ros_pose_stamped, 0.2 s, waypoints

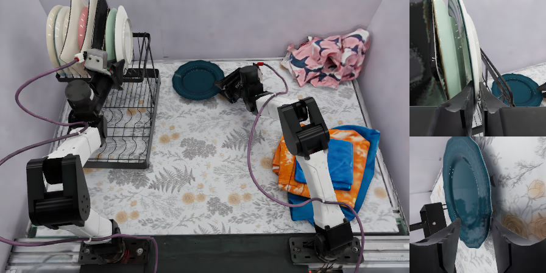R 593 -17 40, 77 45 -46, -23 -47 -85, 40. L 476 280 302, 93 -31 19, -31 -95 -4, 6. Camera -185 18 964, 52 2 -86, 0 -100 -2
right_pose: {position: {x: 0.5933, y: -0.0165, z: 0.0401}, orientation: {x: -0.794, y: 0.311, z: -0.325, w: 0.409}}
right_gripper: {position: 0.0395}
left_pose: {position: {x: 0.4760, y: 0.2804, z: 0.3018}, orientation: {x: 0.625, y: -0.115, z: 0.764, w: 0.110}}
left_gripper: {position: 0.0062}

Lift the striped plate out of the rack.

right_pose: {position: {x: 0.5752, y: -0.0378, z: 0.0338}, orientation: {x: -0.819, y: 0.322, z: -0.308, w: 0.360}}
right_gripper: {position: 0.0403}
left_pose: {position: {x: 0.4724, y: 0.2772, z: 0.3411}, orientation: {x: 0.615, y: -0.114, z: 0.772, w: 0.112}}
left_gripper: {position: 0.0005}
